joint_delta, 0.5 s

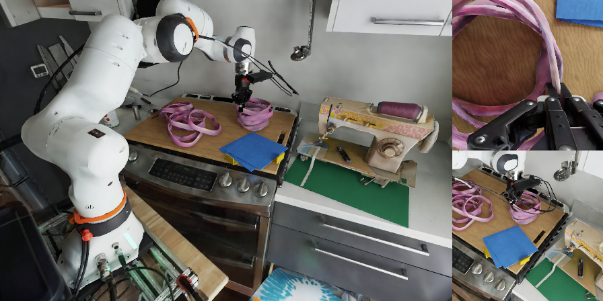R joints 16 47 -8 -69 4 110 -84, 714 123 152, -11 -6 -99, -99 -1 11, 8. Camera -78 -518 646, 59 56 -59, 68 -73 -2

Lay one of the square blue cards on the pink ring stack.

R500490500501500488504520
